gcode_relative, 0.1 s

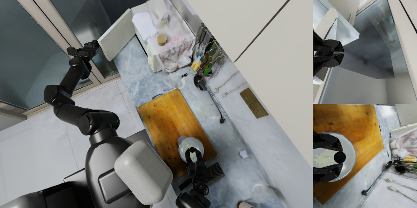R 366 -65 133, 40 65 -64, 87 -49 5, 35. L 113 927 177, 43 74 -51, 27 43 86, 0. Camera 160 25 1118, 13 27 -95, 90 -45 0

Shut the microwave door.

T1 G91 G1 X0.4 Y-1.1 Z1.5 A0.0 B0.0 C0.0 S24.2
T2 G91 G1 X-1.6 Y-0.6 Z-0.3
